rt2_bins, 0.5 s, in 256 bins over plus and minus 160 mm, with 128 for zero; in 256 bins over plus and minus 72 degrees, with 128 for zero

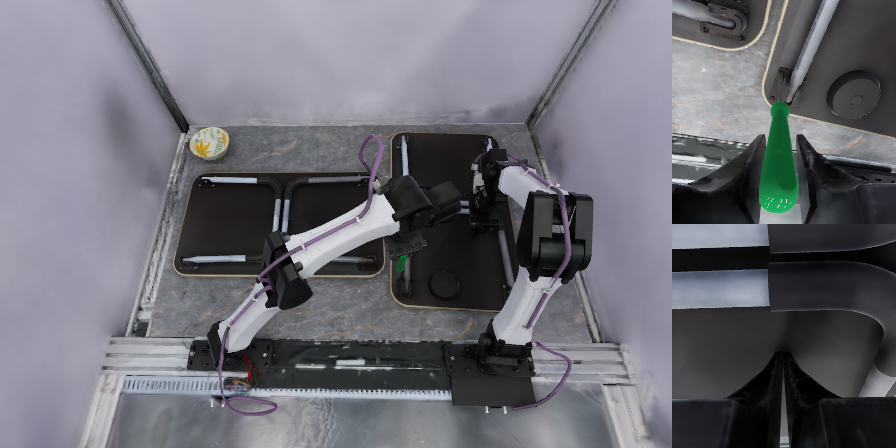R 337 -328 23, 7 0 -100, -7 -100 -1, 0. L 208 -96 170, 26 1 -97, 27 -96 6, 22. Camera -134 17 944, 47 4 -88, 2 -100 -3

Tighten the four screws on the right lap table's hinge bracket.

0 128 128 128 128 128 128 255 128 127 136 127 128 117 255
